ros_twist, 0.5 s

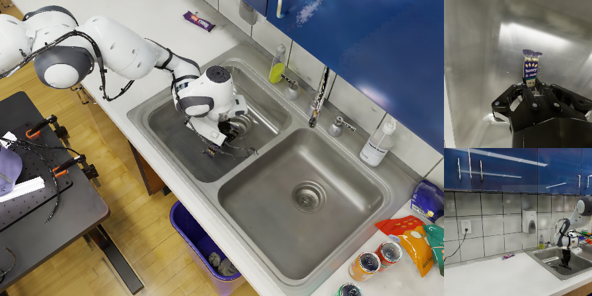R 637 -279 -67, 1 -1 -100, -28 96 -2, 28. Camera 165 -863 1118, 33 40 -86, 77 -64 0

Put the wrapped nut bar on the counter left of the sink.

twist: {linear: {x: -0.002, y: 0.142, z: 0.103}, angular: {x: 0.00, y: 0.00, z: 0.00}}
gripper: {position: 0.000}
